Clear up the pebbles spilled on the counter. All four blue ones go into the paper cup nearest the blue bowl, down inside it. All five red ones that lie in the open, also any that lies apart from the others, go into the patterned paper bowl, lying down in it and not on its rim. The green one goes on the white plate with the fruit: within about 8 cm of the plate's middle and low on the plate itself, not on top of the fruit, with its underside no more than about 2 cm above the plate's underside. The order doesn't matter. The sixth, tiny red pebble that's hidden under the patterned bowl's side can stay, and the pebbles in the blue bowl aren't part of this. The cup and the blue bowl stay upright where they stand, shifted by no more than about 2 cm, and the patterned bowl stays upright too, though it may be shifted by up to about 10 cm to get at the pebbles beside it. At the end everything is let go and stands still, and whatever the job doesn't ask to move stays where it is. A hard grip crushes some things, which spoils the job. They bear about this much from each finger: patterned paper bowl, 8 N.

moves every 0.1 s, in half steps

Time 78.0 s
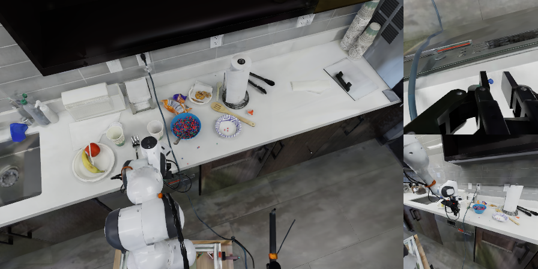C562 R448833367501600497400500494021e463692280

R496526520507496501500
R495522522507496501500
R495520522506496502500
R495518522506496502500
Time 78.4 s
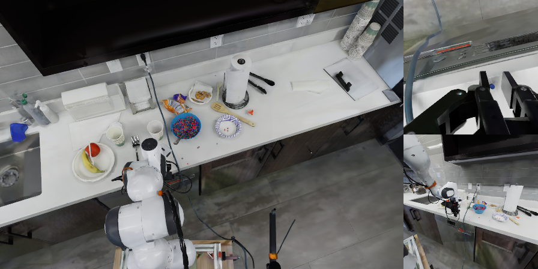C562 R448836367501600498400500493021e462692282

R495516522506498502500
R495516522506498502500
R495516522506498502500
R495516522506498502500
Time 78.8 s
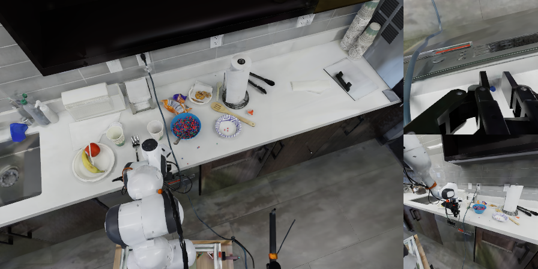C562 R448838367501600497400500492021e462693283

R495512522506500502500
R495510522506500502500
R495508522506500502500
R495506522506500502500
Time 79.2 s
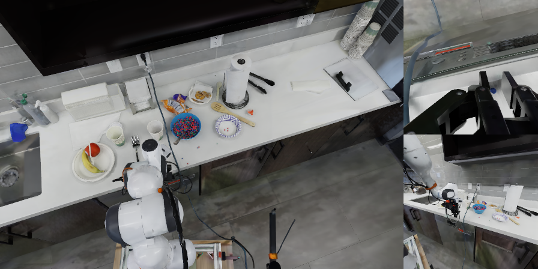C562 R448838367501600498400500492021e462693284

R495504522506500502500
R496504517
R497504513
R497502510
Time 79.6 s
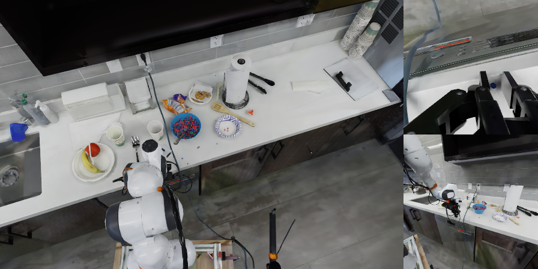C562 R448839369500600500400500492021e462693285

R498500509
R498500506
R499500504
hold
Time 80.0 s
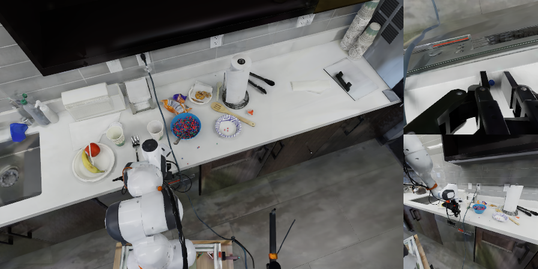C562 R447839370500600500400500492021e462693286

hold
hold
hold
hold
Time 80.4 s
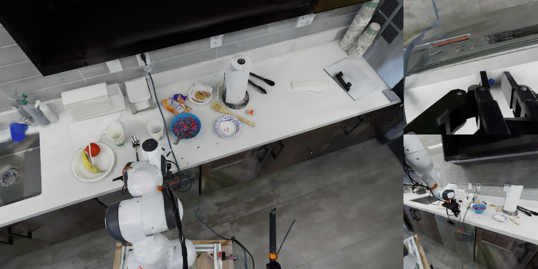C562 R447839370499600500400500492021e462693286

R503502497498500499479
R503502497498500499479
R503502497498500499482
R500502497498498499492
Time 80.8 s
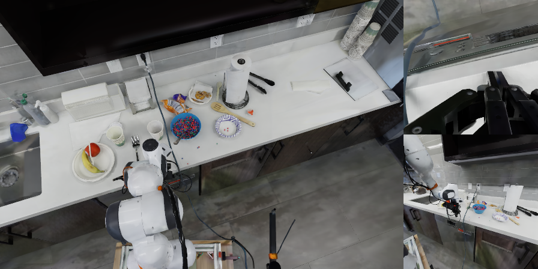C562 R447839370499600500400500492006e462693286

R500502497498498499495
R500502497498498499495
R500502497498500499495
R500502497
R500502497
R500502497
R500482497
R500460500
R498424524
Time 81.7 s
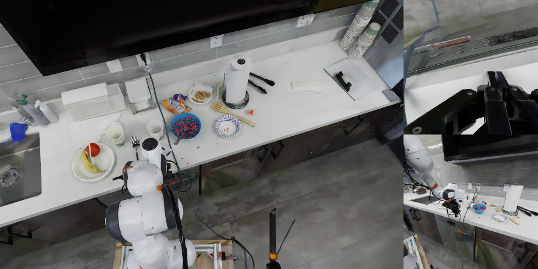C562 R447838370500600498400500492006e462693286

R494388550
R491366582
R490358602
R487368617
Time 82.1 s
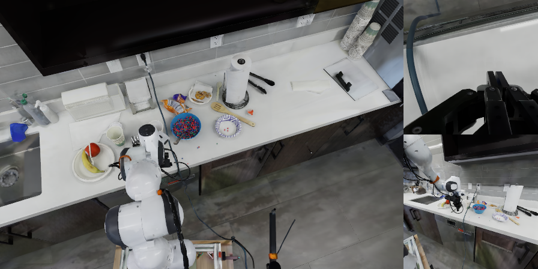C562 R445822380500600499400499491006e462693283

R486382627
R487410623
R489436617
R492454611
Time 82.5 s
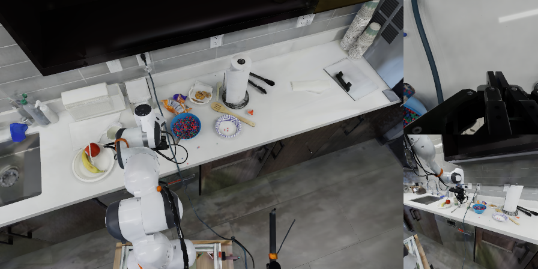C562 R443808396499600500400499491006e461694288

R495472583
R495476585
R494474590
R496472588
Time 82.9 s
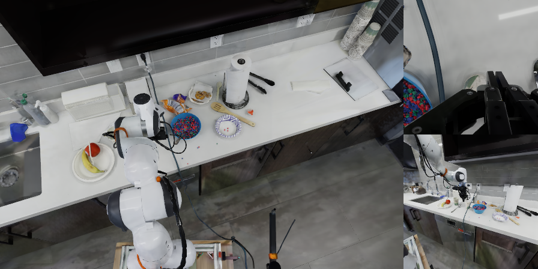C562 R441806407499600499400499491006e460698297

R495484598
R494496603
R495502583
R497522571
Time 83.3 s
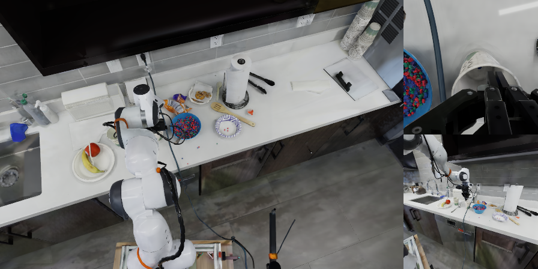C562 R440807418499600499400499492006e458703306

R499534557
R501526543
R501528533
R502524525
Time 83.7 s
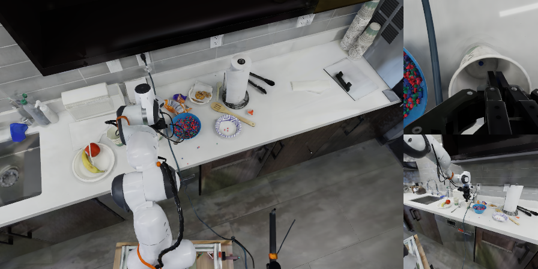C562 R439813422500600497400500492006e458707312

R502516523506500500495
R502514523508500499495
R502512523508500499495
R503508521510500501495
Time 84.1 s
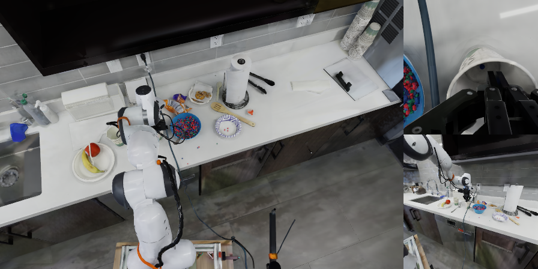C562 R439818422500600496400500492006e457709314

R502506520508500499495
R503506518508500499495
R501504517508500499495
R501502517510500501495
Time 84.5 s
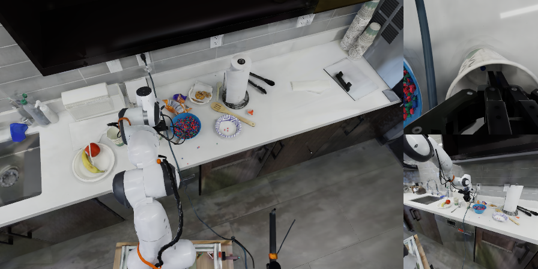C562 R439820423500600496400500492006e457710315

R503500515510500501495
R503498515508500499495
R502498513508500499495
R502498513508500499495
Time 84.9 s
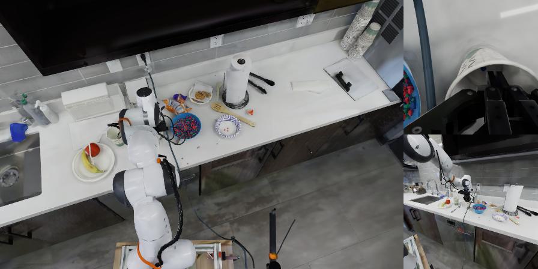C562 R439822423500600496400500492005e457710315

R502496513508500499495
R502494513508500499495
R502490513508500499495
R502490513508500499495
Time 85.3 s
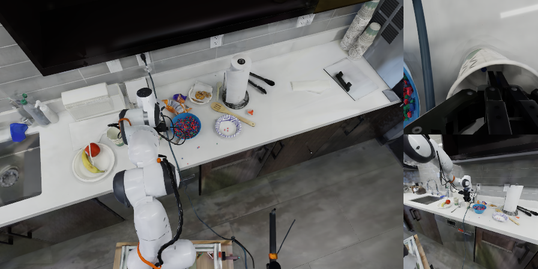C562 R439822423500600496400500492005e457711316

R502488513508500499495
R503490508508500499495
R503492503
R504494498
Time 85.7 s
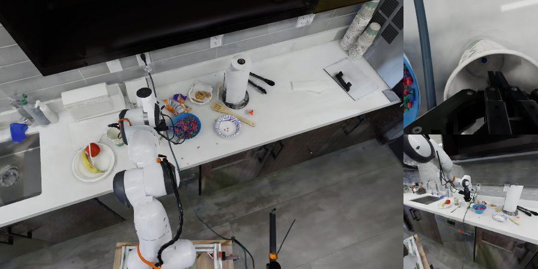C562 R439822426500600500400500492005e457710316

R504494493
R503494490
R502494491
R500496494
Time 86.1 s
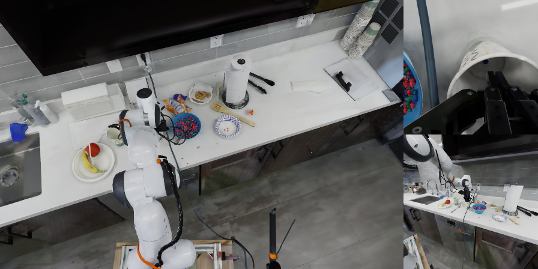C562 R440821425500600500400500492005e457710315

hold
hold
hold
hold
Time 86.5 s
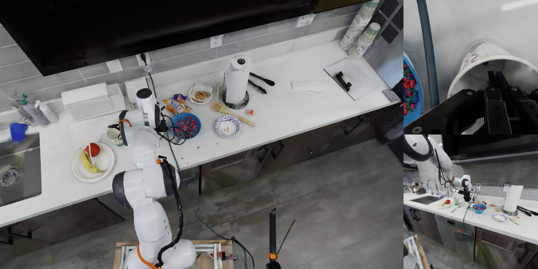C562 R440821424500600500400500492005e457709314

hold
hold
hold
hold
R500502503500500500515
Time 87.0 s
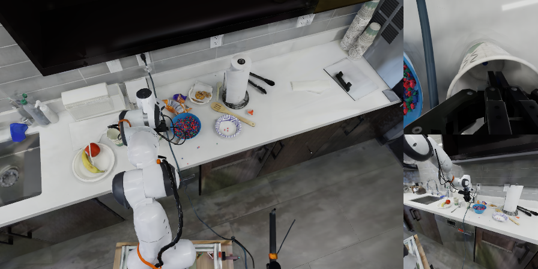C562 R440821424500600500400500492006e457709314

R500500503500500500515
R500484503500500500514
R500468503
R507436498500490503500
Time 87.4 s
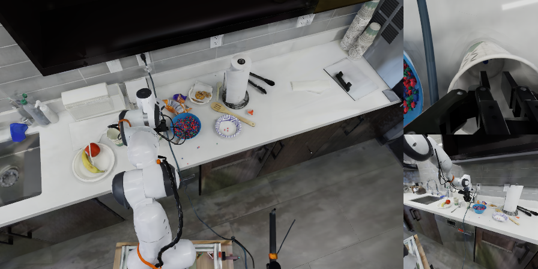C562 R440820424500600501400500492021e457709314

R512406492502482504500
R535396472505466507500
R556396453505456510500
R573418433504450511500
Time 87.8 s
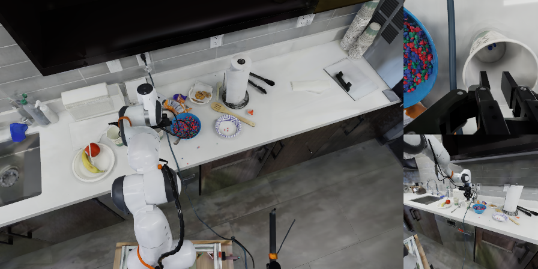C562 R444807425499600506403500478021e459704307

R577440419502450513500
R559462422501458511500
R553476422502458513500
R552482423505458515500
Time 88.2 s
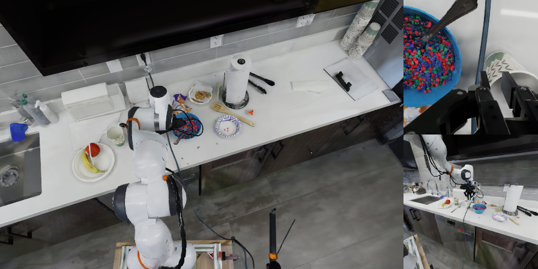C562 R456801416495600507409498458021e464698298

R545486435507462514500
R553490435510460513500
R556494435510458513500
R548496441510462513500
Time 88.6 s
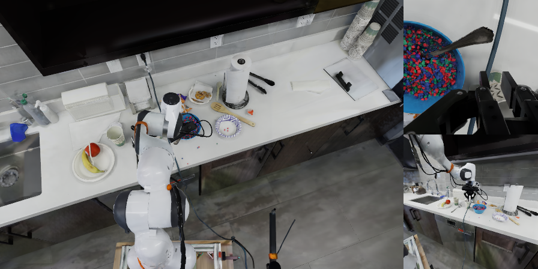C562 R464800409490599507417496444021e466695291

R552504439511462512500
R553512438512458513500
R544512445511464512500
R543526447511462512500
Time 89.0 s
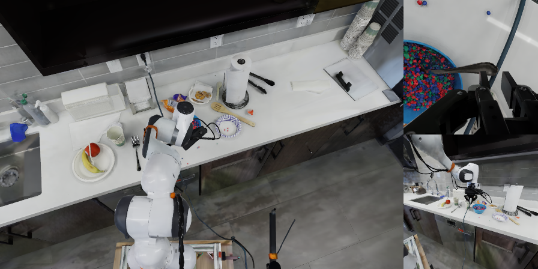C562 R474803400484598508430494429021e468693285

R541536448512458513500
R532534456512462510500
R525550461514462512500
R519560466514460512500
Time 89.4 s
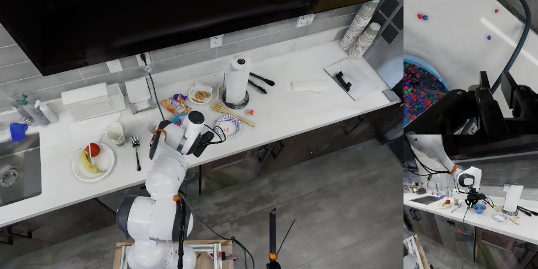C562 R479811393478597508445495417021e469693284

R509554474512464510500
R503564484512464510500
R497568495512464510500
R494556500511470509500
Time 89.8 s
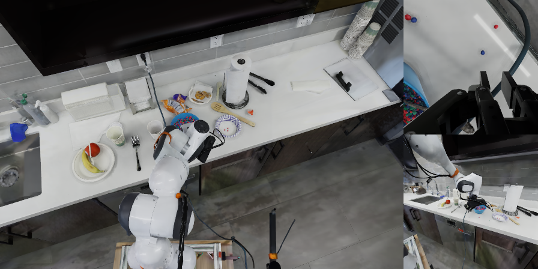C562 R480820389474596508460496408021e470694287

R492554506511472509500
R492548509509476508500
R490542512509478508500
R492528512508484506500
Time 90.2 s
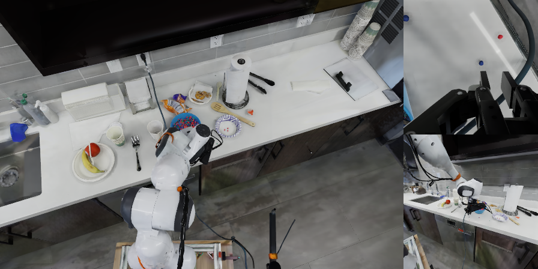C562 R479827388471595506470497405021e471695291

R490524515508486506500
R489518517508488506500
R487518518508488506500
R487518518506488508500
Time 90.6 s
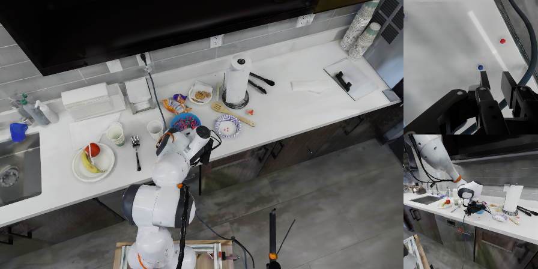C562 R478830387470595506475498403021e471696293

R490514518506492508500
R492514519508494506500
R492512522506496505500
R492512522506496505500
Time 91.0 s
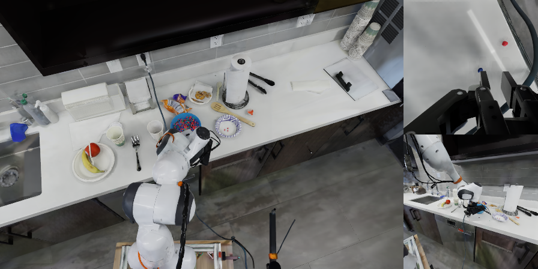C562 R477833387469595505478498403021e471697295

R493508520506498505500
R493504520506498505500
R496500520506498505500
R494498519505498507500
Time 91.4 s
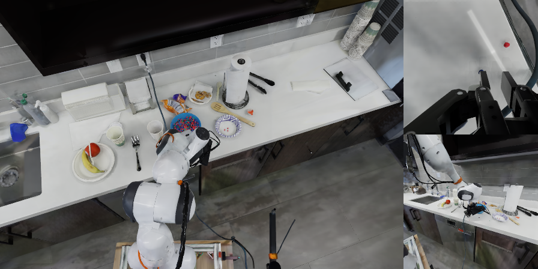C562 R477834388469595506478498403021e471697296

R494498519505498507500
R494498519505498507500
R499498517505498504500
R500498513
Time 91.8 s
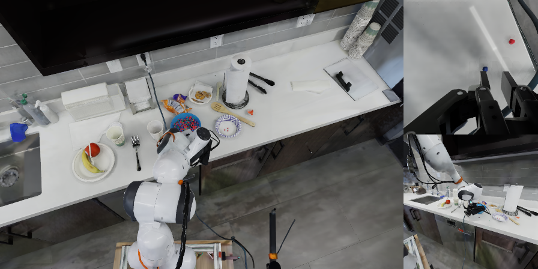C562 R476834389467594507478500402021e471698297

R501500508
R499500504
hold
hold
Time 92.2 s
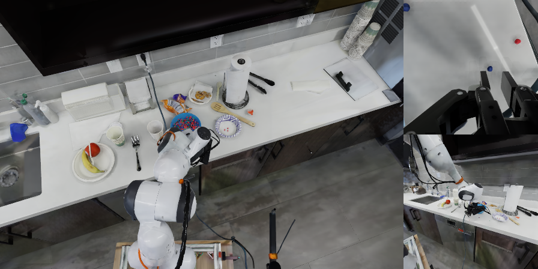C562 R476834390467594508479500402021e471698297

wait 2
R500504500
R497510503
R496516505
R495520503
R496520505
R496520505
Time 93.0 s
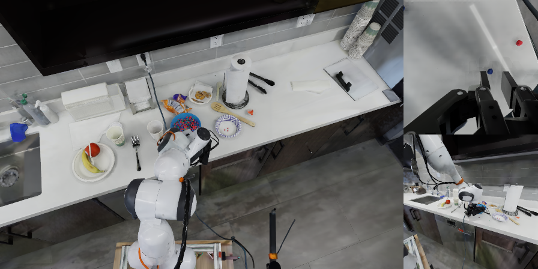C562 R475836390466594507479500402021e471699299

R498516506
R498512506
R499508504
R499506504
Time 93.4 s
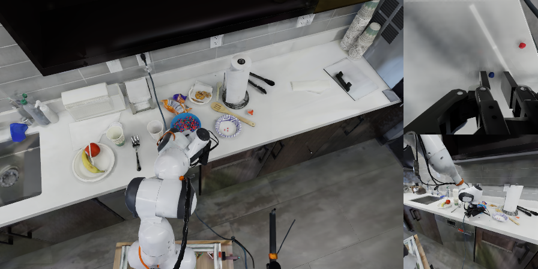C562 R475838390466594507479499402021e472699300

R499504504
R499502504
R500502503
R502502504
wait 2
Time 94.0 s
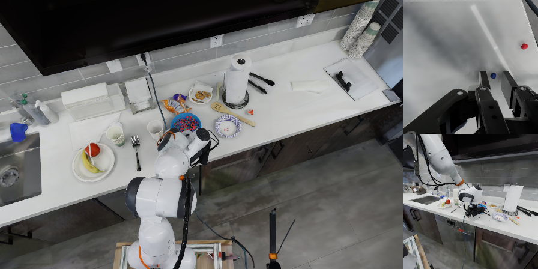C562 R475838391467594507478500402021e472700300

hold
hold
hold
R497500500500500500479
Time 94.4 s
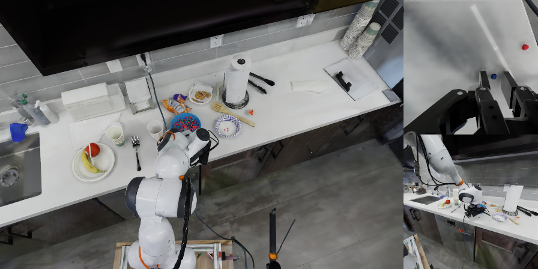C562 R475838391467594508478500402019e472700301

R497502500500500500479
R498502499500500500483
R498502499500500500493
R501502498500500500495
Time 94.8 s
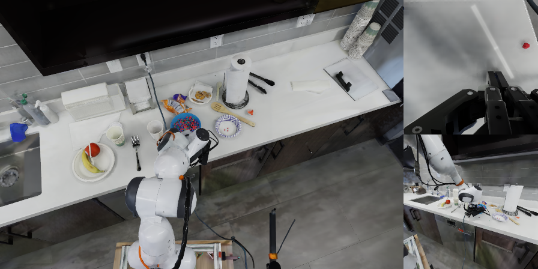C562 R475838391467594508478500402005e471700300

R501502498500500500495
R508482497498504499495
R514462496497508497495
R525422495494520495495
R533386492491534492495
R529350491488544490495
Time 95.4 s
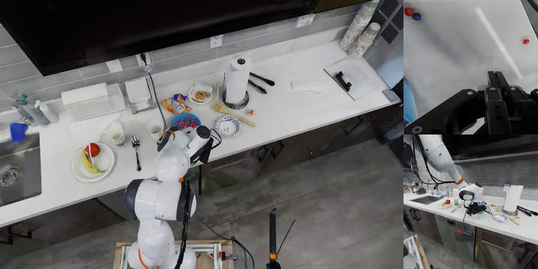C562 R478834393469595510471501404005e471698298

R519330490485548490495
R497328500483550489495
R481336510482552487495
R454364529482554487495
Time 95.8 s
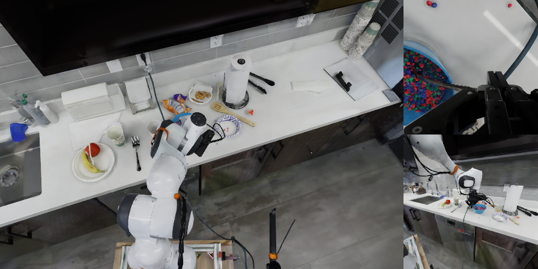C562 R478808397477597512447498415005e469693285

R434392546480554486495
R426432550480550486495
R427464551482546487495
R435486552482542487495
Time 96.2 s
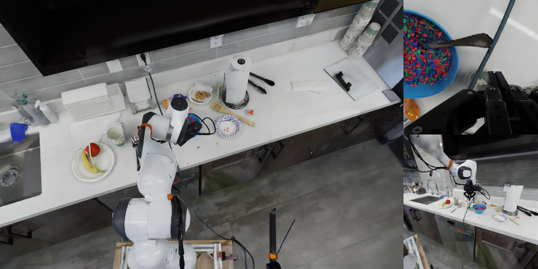C562 R464796406484598512429497430005e467693285

R442504553482540487495
R443514554482540487495
R446518554482538487495
R447526552483538486495
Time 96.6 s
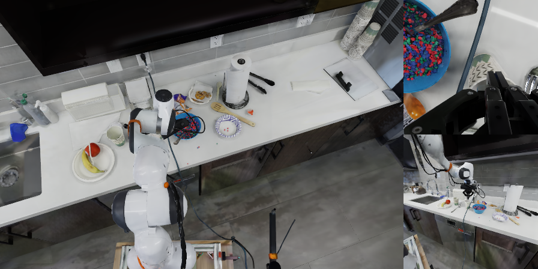C562 R453798413488599509418495444005e464696294

R447530552483538486495
R461528543486532486495
R462536541486532486495
R466542540486534486495
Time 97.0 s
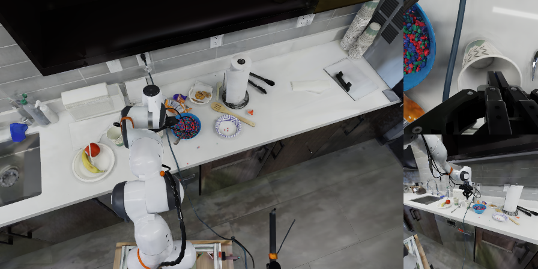C562 R443803420493600506410496457005e461701303

R473550535486534486495
R481554528488532487495
R496540520490524487495
R509536511492520488495
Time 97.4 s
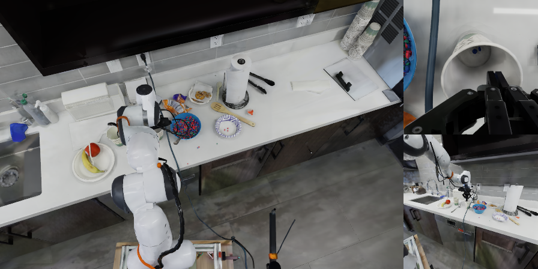C562 R437812424495600502405496468005e458706310

R519530506493516489495
R521520503495512490495
R523518501496508489495
R521516503498506490495
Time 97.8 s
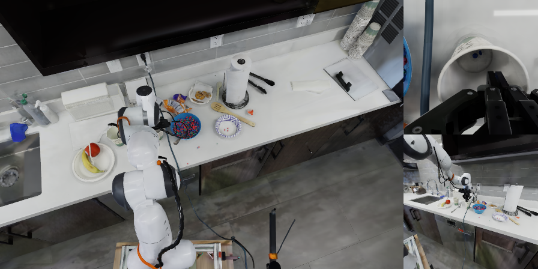C562 R437816424496600500404496471005e458708313

R521512503498506490495
R520512504499506492495
R522512505501506490495
R522510505501506490495
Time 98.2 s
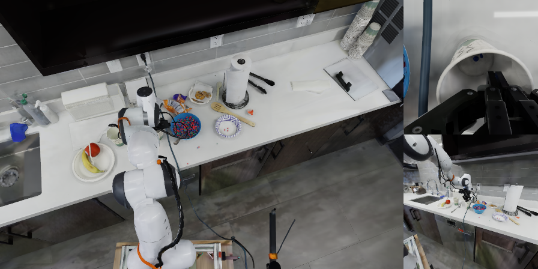C562 R437819424496600499404496472005e457709314

R520510504501506490495
R520508504501504490495
R520506504501504493495
R521506503501504493495
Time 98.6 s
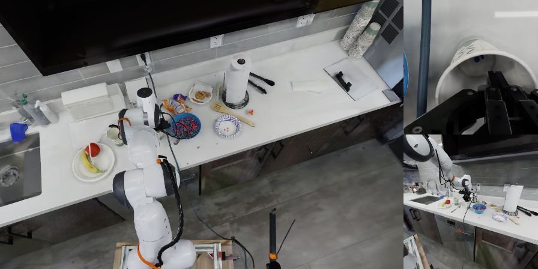C562 R437821424497600500404497472005e457710315

R520506501501504493495
R520504501499504492495
R521502500499504492495
R521498500499504492495
